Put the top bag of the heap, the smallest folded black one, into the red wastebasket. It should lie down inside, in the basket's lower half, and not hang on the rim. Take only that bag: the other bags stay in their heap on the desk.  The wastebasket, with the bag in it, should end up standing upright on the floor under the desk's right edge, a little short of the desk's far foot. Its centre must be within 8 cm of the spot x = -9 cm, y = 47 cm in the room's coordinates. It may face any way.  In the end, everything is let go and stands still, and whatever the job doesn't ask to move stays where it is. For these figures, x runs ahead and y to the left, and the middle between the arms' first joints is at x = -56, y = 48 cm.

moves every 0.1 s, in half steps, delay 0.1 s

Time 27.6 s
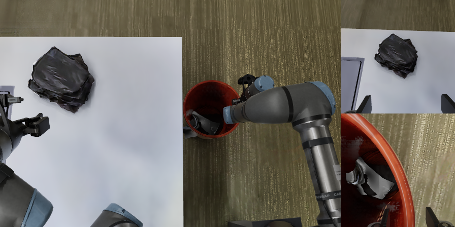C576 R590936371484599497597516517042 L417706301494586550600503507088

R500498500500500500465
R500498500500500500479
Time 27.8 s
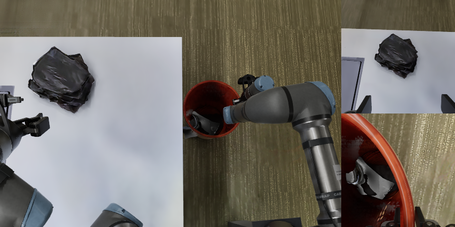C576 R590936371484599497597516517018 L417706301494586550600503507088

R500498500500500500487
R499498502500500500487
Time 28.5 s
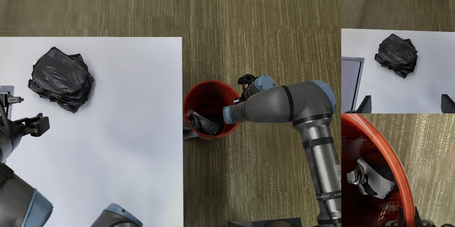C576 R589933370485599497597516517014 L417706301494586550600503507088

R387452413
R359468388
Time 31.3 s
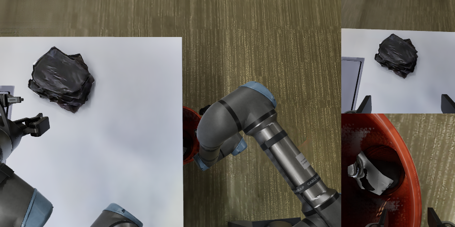C576 R544935334485599497597516517058 L417706301494586550600503507088

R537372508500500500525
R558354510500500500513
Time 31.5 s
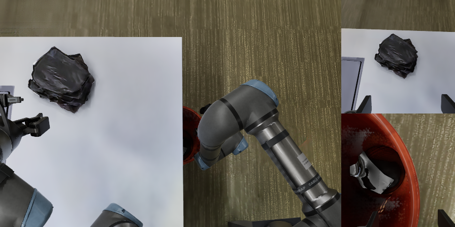C576 R545930334485599497597516517081 L417706301494586550600503507088

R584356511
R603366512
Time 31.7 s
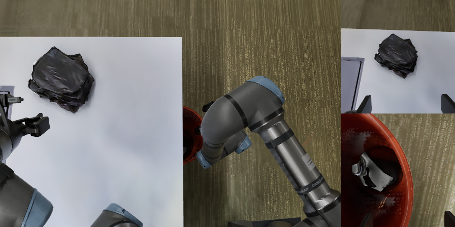C576 R548922335485599497597515517088 L417706301494586550600503507088

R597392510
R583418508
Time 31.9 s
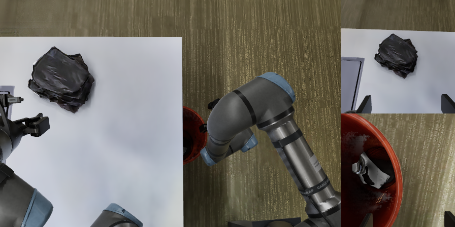C576 R553913336485599497597515517088 L417706301494586550600503507088

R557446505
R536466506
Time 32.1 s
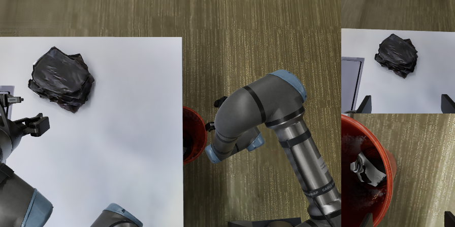C576 R559908336485599497597515517088 L417706301494586550600503507088

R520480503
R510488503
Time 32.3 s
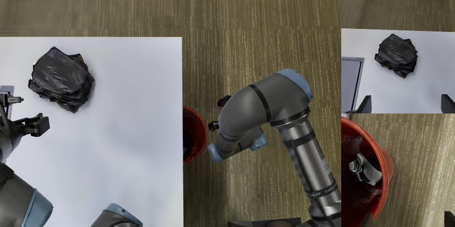C576 R561906336485599497597515517088 L417706301494586550600503507088

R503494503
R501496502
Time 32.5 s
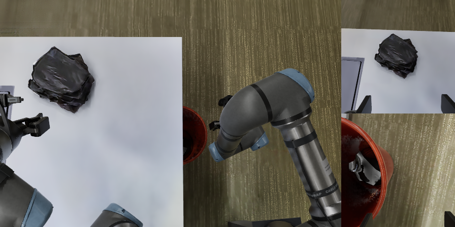C576 R562905336485599497597515517088 L417706301494586550600503507088

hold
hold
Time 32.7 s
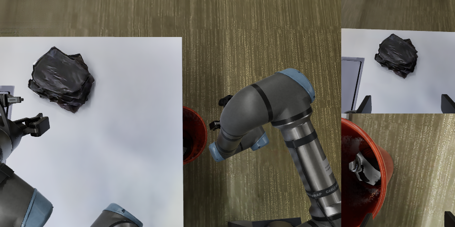C576 R562905336485599497597516517088 L417706301494586550600503507088

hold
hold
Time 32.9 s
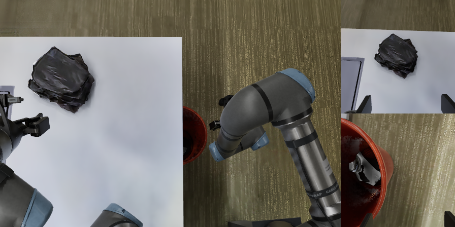C576 R562905337485599497597516517088 L417706301494586550600503507088

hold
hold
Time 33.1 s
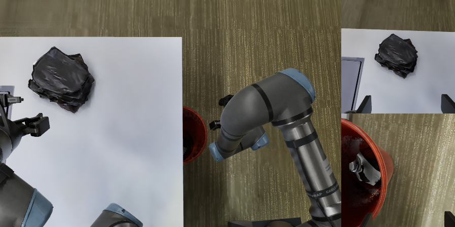C576 R562905337485599497597516517088 L417706301494586550600503507088

hold
hold
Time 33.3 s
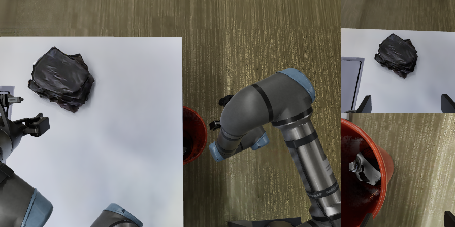C576 R562905337485599497597516517088 L417706301494586550600503507088

hold
hold
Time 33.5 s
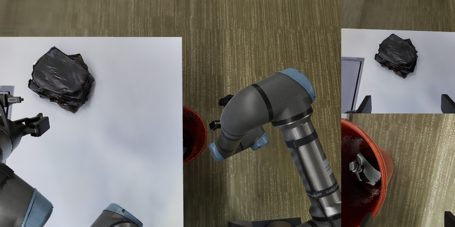C576 R562905337485599497597516517088 L417706301494586550600503507088

hold
hold
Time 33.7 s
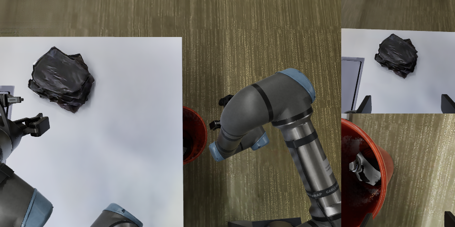C576 R562905337485599497597516517088 L417706301494586550600503507088

done
